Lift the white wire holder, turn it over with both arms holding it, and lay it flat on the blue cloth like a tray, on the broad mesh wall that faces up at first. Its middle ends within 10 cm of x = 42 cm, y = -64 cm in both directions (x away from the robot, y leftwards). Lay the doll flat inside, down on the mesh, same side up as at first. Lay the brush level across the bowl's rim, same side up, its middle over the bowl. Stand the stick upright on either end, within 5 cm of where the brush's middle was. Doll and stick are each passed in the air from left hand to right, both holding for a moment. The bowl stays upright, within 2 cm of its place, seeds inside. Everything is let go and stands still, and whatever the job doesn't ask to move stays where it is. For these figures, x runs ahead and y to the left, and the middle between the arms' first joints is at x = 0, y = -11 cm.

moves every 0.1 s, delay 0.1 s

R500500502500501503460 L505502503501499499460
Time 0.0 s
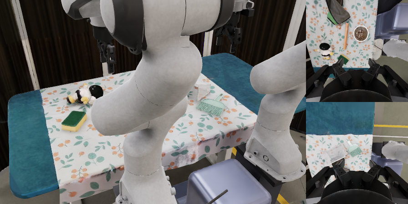C534 R574615522501600499542499409085e622532414 L459614474497600502541503409085e507531364

R499501504500501506460 L509504505501499498460
R499502509500503513463 L521511513502498497460
R498503512500504518473 L530515519503496495460
R498503516499505523482 L538520525505496494464
R497504516499506525492 L539520525505495493473
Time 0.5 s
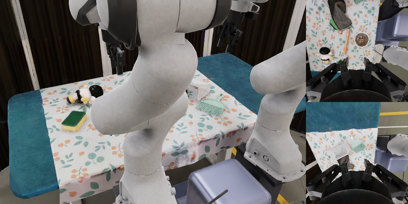C534 R574616526479598499536507407048e625532415 L468618480503600506545503411049e506530365

R497504518500506526500 L541520525505495493483
R497504518500505525500 L541520525505495493492
R496503518500505525500 L541520526505495493500
R496502519499506525500 L540521525505495493500
R497503519500506525500 L540521526505495493500
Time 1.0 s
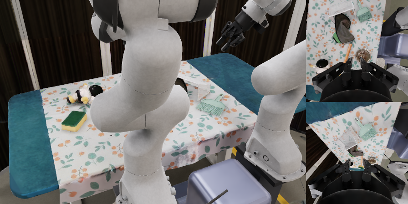C534 R572617536434575503517519403044e634532423 L491630494516597516555505417026e501527374

R497503519500505525500 L540520525505495493500
R497503519500506525500 L541520525505495493500
R497502520500506525500 L541520526505495493500
R498501520500506525500 L541520526505495493500
R499502520500506525500 L541520526505495493500
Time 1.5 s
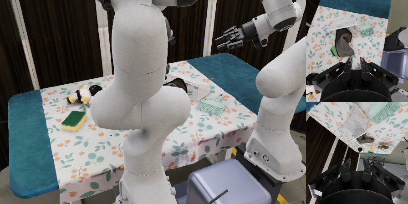C534 R571618544410542511498521402044e642532435 L510639505525593526562505422026e497524389

R499503520500506525500 L541519526505495493500
R498502520500506525500e499499550 L541520526506495493500
R499502520500506525500e503504551 L541520527506496493500
R500503521501506525500 L540520526505496493500
R500504520500506525500 L537522527505495493500
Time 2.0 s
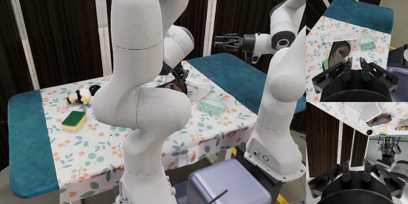C534 R570618553402498521479514403044e647535456 L531649518534587537570503428026e499525412

R502504520500507527500 L533525527506495493500
R503503519500506524500 L527530524505495494500
R502502518500505520500 L523530524505496494500
R500500512500503512500 L513521518504497496500
R500501508500502508500e513523509 L507513511503498498500
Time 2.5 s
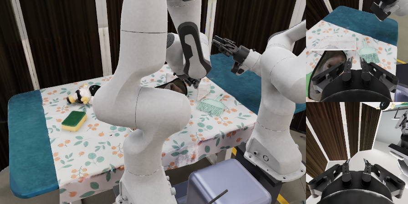C534 R570619562414459531465501406044e669558472 L546663530540579546576500435026e505533434

R501501503500501503500e507511501 L503503503
R502500502 L502501500
hold
hold
hold
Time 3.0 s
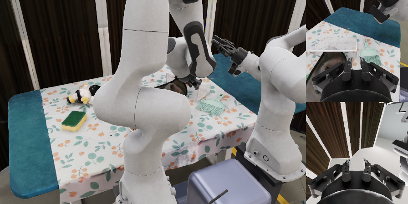C534 R570619564417455533464499407044e672563474 L547665532540578548576500436026e507535438

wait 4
L503503503
L505506505
L509513510500499500500
L511518514
L513521516
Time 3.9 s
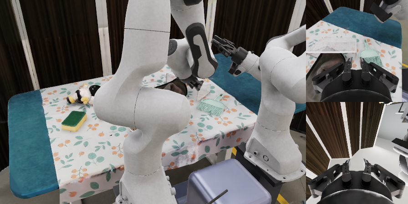C534 R570619564417455533464499407044e672563474 L549669534540578548576500436026e508538441

L512521516500498500500
L509516513
L507512510
L503507505
L501503503
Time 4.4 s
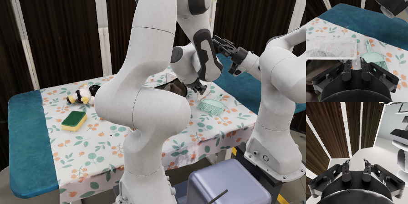C534 R570619564417455533464499407044e672563474 L555678541540578549577500437026e513545449

L500501501500500500473
L501500501500500500473
L500501501500500500477
L500500501500500500486
L500500501500500500494
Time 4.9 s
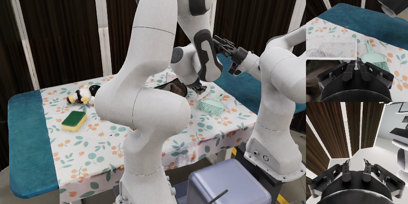C534 R570619564417455533464499407044e672563474 L555678541540578549577500437006e514546450

L500500501500500500494
L500495501500500500494
L500490500
L500476500
L500466499
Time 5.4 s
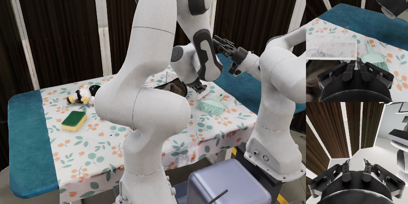C534 R570619564417455533464499407044e672563474 L555676541540578548577500437006e513544448

L498456499
L497454498499499499494
L493449497498497498494
L489446496498496498494
L485444495498494497494
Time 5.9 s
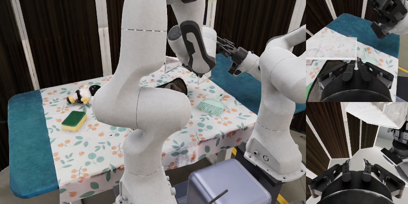C534 R570619564417455533464499407044e672563474 L553652542540577549579498439006e506535437

L490466495498496497494
L488465496498496497494
L487456499497494496494
L484434499497493496494
L490435498496493495494
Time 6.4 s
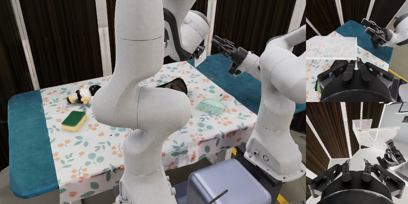C534 R570619564417455533464499407044e672563474 L546623541540576551586489449006e501526417

L495444502496492496494
L501448507497493497494
L504450506498494497494
L503466504498496498494
L502480502499498499494
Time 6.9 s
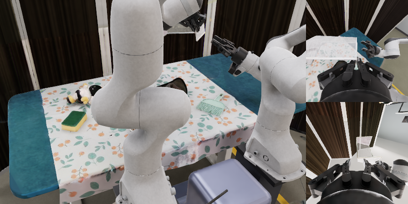C534 R570619564417455533464499407044e672563474 L546597544539576552590481460006e499523403

L500494500
L500497500
hold
hold
hold
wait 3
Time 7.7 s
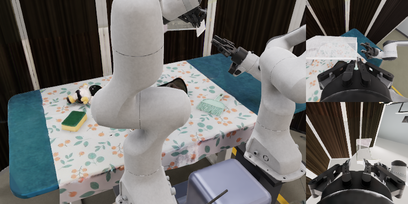C534 R570619564417455533464499407044e672563474 L546596544538576552590481461006e499523402

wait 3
R496499501
R492498503
R482496508
R475494512
R469492515
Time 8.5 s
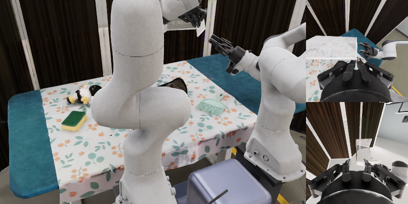C534 R566618565417455532464499407044e671563476 L546596544538576552590481461006e499523402

R469490515
R472489515
R474488513e497508514
R477488512e498507512
R478489511
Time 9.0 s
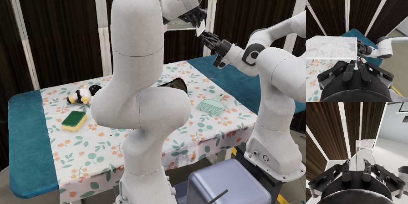C534 R550611571417455532465499406044e668564485 L546596544538576552590481461006e499523402

R482491509
R484492508
R492496506
R497499504
R499500502500501501460
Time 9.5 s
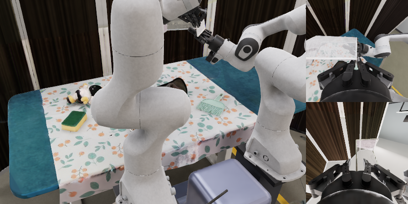C534 R543608574417455532465499407044e666565488 L546596544538576552590481461006e499523402

R499500502500501501460
R498500501500501501460
R499500501500501500470
R499500501500500500479
R499500501500500500490
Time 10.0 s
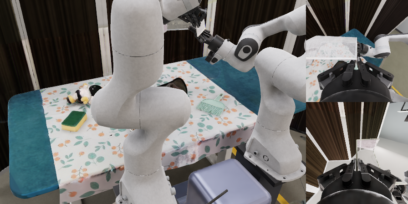C534 R543608574417454533464499407008e666566489 L546596544538576552590481461006e499523402

R499500501500500500494
R500500501500500500494
R500500501500500500494
R500501499498499500494 L501499499498499500494
R500502498497498501494 L502499499497498501494
R499504495494497502494 L504498498494497502494
R499506493492496503494 L506498497492496503494
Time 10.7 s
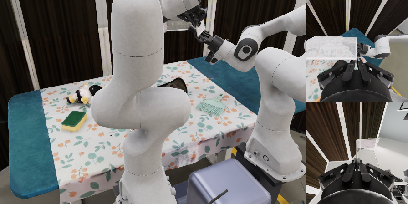C534 R543608573417455532466496406006e666566489 L546596543537578551591480464006e499523402

R499508490489494504494 L507497497488494504494
R500508489486493504494 L509495498485492505494
R500509486484492504494 L511494498482491505494
R501509484483491503494 L511494498481491504494
R501509482482491502494 L511494498480490503494
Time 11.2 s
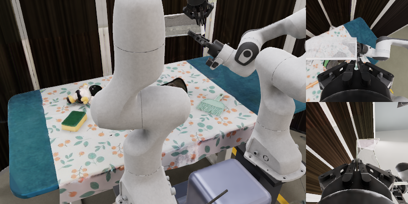C534 R542613567416457533479470407006e667566487 L550593542526591534596480481006e500524408

R502508482481491501494 L511493499480490503494
R503506481481491500494 L510493500480490502494
R504506481481491500494e500485481 L510494501481490501494
R505505480482490499494e498482479 L509494501480490499494
R507504479482490498494 L509494501480490499494
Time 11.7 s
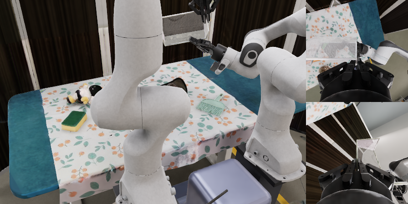C534 R543617556411466531496439421006e666559480 L555591541521598504598479506006e499529426

R508502479482490496494 L508493502480491497494
R509501478482490495494 L507493502481491497494
R509500477482490495494 L506494502481490496494
R511500477482491494494 L506495502481490495494
R512499478482491493494 L504496502481490494494
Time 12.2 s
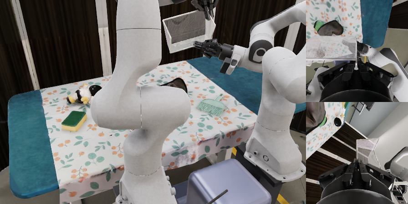C534 R547618545404482523503416446006e661547466 L559588542529592475593479530006e499540447

R513498478482490492494 L503496503482490493494
R514496479483490492494 L503496502482491492494
R515495478483490491494 L502497501483491491494
R515495478484490490494 L500498500483490490494
R516494479484489489494 L500498500484490490494
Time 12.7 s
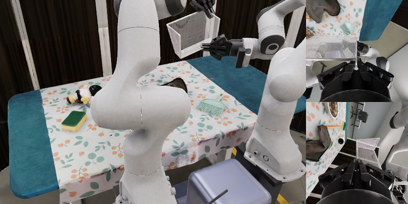C534 R554617534400505506493403478006e652537447 L560586543551572454581478555006e496553460

R517493480485489489494 L499499500484490489494
R518493481485490488494 L499501499485490488494
R518493481485490487494 L498502497485490487494
R518491482486490486494 L498502496486490487494
R519490484487490485494 L498502495487490486494
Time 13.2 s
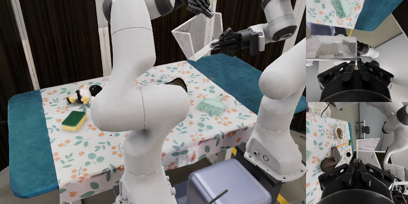C534 R562614525404525486475403498006e647534436 L560585543572547449566478572006e488554461

R519490485488490485494 L497503494488490486494
R518490485488490485494 L497504492489490485494
R518490486489490484494 L497504491489490485494
R518489487490490483494 L497504489490490484494
R518488487490490483494 L497504488491490484494
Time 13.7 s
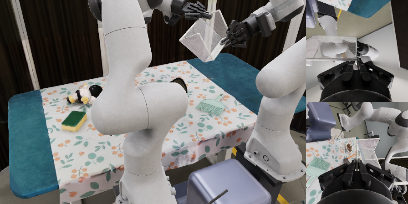C534 R572607518421547461445417510006e640531434 L558586539590510458543478587006e480547454

R517487488491490482494 L498505487492489483494
R517488489492490482494 L498506486492489483494
R516487489493490481494 L499506485493490482494
R515486489494490482494 L499505484494490482494
R513487490495491483494 L500505484496491483494
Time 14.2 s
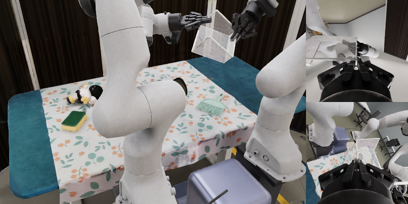C534 R580601513445562444422438508006e636529437 L557587533594479474521479595006e476543448

R511488491496492485494e486494506 L500505484497492485494
R509491493497494487494e488495504 L501504487498494488494
R507492494498495489494 L501503489498495490494
R504496495499497493494 L501503492499497494494
R503497496499498495494 L501503494499498496494
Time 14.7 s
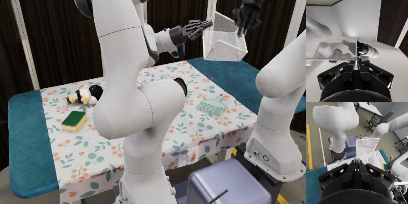C534 R585595509470571436408460498006e631527439 L557589526589455487503479598006e473542446

R501499498 L501502497
L501502499
L501502499
L501502499
L501502499
hold
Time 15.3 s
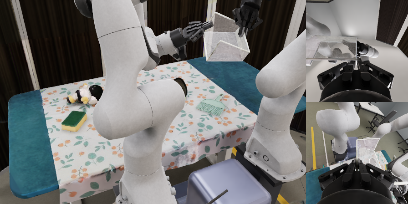C534 R586595509472571436408462498006e631527439 L557589525588454488502479598006e473542446

hold
hold
L500501500500500500536
L500501500500500500536
L496503501500500500533
L490504503500499500524
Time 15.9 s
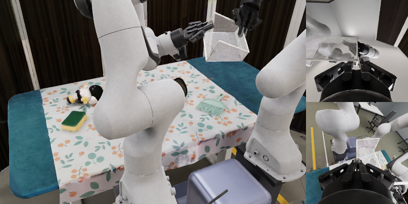C534 R585595509472571435408462498006e631527439 L557590525588454488503480598026e472543447

L478510504500500500516
L469514505500501500507
R505504503499502500494 L458520508503502505500
R510509507499504501494 L453523509507503509500
R521522518499511501494 L447524511511505516500
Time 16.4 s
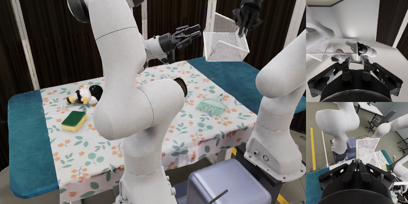C534 R586596509471570435408462500006e630526440 L543598527590459486505477597042e468546449

R528532525498515502494 L444527512513507519500
R535539530497518503494 L442528513514507522500
R536540532497519503494 L442528513513508521500
R536540535498520502494 L443529512513508521500
R536540534498520502494 L443529513514508521500
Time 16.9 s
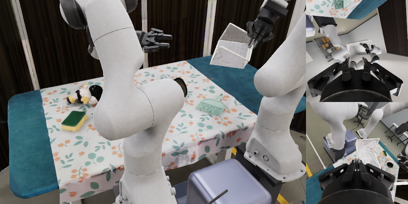C534 R603614524449567445414459531006e624525452 L513612533596501470527461588042e462552451

R536540534497519503494 L442529513514507522500
R536540535497519503494 L441528513514507522500
R537540536497519503494 L442529513514507522500
R537540535498520503494 L443530514513507522500
R535540532498520504494e503535558 L443529513513507522500
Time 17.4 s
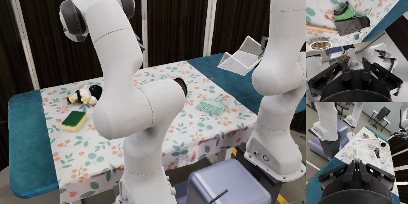C534 R623636542430562465433459562006e608532484 L482628540581547465555457571042e460558455

R533542530498520503494 L442529513513507522500
R526548526497520503494 L441529513514507522500
R522554523497520503494 L442529513514506522500
R515555518498516503494 L442528512514506522500
R514552514498514502494 L442528511514507522500
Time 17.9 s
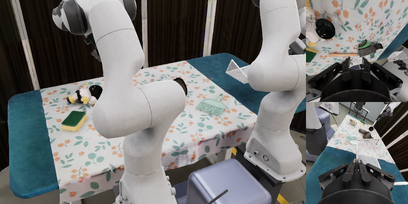C534 R639665556418557493465461585006e613552510 L447645548546585476581471551042e461558456

R507540509499508501494 L442528512513506522500
R503533505500504500494 L443529512513506522500
R500521502e508509505 L446527511513506521500
R501515502e508505502 L450524509512505519500
R501507499 L466516505508503513500
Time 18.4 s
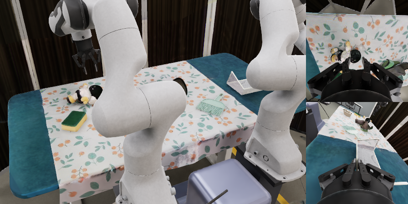C534 R640680559417556499473461588006e617563517 L418659554507600496593495537042e462556455

R501504498 L479509503505502508500
R500502499 L492502502502501504500
R500502499 L497500500
L499499498
R500501498 L499499498
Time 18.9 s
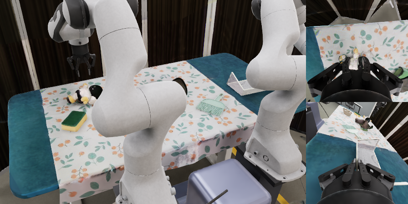C534 R641681559417556499473461588006e619563517 L412662555500600500594500535042e462556455

R500501498 L499499498
hold
hold
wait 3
R500500500500500500530 L499504501
R500500500500500500530 L499509501
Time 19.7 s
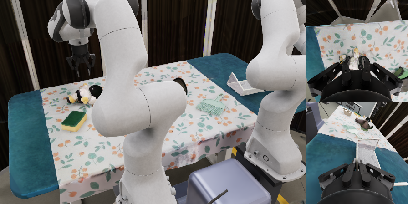C534 R641681558417556499473461588007e619563517 L412662555499600500594501535042e462556455

R500500500500500500527 L498521502
R500500501500500500518 L497529503
R500500501500500500509 L497532503
L498530503
L499523502
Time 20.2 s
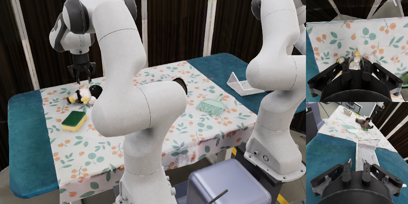C534 R641681558417556499472461588036e619563517 L411674555499600499594501535042e461561458

L499519502
L499510502
L499505502
L499502501500500499460
L500502501500500499460
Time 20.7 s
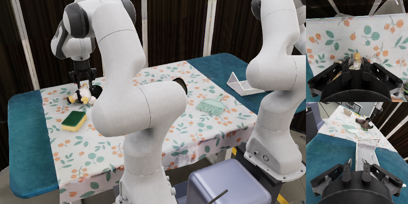C534 R641681558417556499472461588036e619563517 L411681555499600500594501535040e460564460

L500501501500501500462
L500500501500501500471
L499500501500500500480
L499500500500500500482
L499500501500500500482
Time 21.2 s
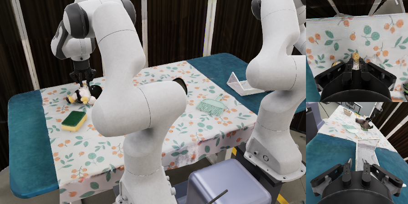C534 R641681558417556499472461588036e619563517 L411681555500600500594500535017e460565460

L500501501500500500483
hold
R504497500 L500495500
R508494500 L500490500
R518486499 L501477499
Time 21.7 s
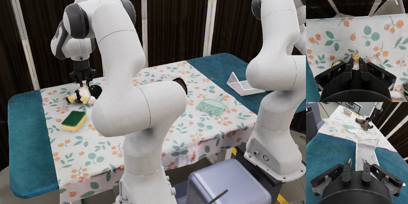C534 R642681559417556499473461588036e619563517 L411680556500600500594500535017e460564460

R525480498 L501468499
R524471499504494499500 L511465499500498500490
R518466499507490497500 L521468498500496499490
R507460499510484495518 L540478499500493500490
R501457498513480494518 L550484499500491500490
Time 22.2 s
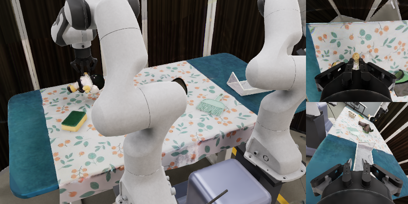C534 R653666559420560494459453579039e622557512 L419664556500600500591500541016e466555456

R499456497514479493514 L559489499500490501490
R499457497515480493505e489466472 L560490499500488500490
R492463494515480493500e488465467 L560490499500488500490
R486468492515479493500 L560490499500488500490
R472478490515479492500 L560490499500488501490
